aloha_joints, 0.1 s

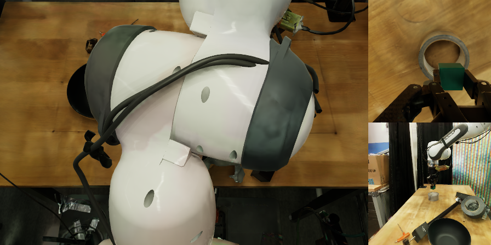R joints 2 17 -20 -109 9 124 0, 589 -180 119, 0 0 -100, 40 92 0, 32. Camera 3 -22 817, 41 3 -91, 7 -100 0
[0.031, 0.295, -0.357, -1.898, 0.150, 2.167, 0.003, 0.39]

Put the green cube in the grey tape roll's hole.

[0.030, 0.306, -0.357, -1.912, 0.157, 2.195, -0.001, 0.00]
